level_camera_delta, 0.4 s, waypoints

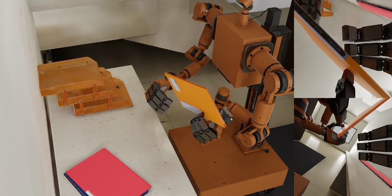R 160 1225 1609, 77 23 -60, 63 -46 63, 71, tips -132 -43 139, -172 -125 133, -148 -154 131, -125 -180 117. L 280 1156 1403, -51 -81 30, -82 35 -45, 0, tips -139 69 118, -119 90 112, -77 94 94, -46 108 79. Base. Head 0 42. Camera 1374, 0 61 80, 100 0 0

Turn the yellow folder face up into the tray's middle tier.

R504506499498498497499t500500500i500500500m501500500r500500500 L500498508497500503500i499501500m500500500r499501499 B500500500 E500500
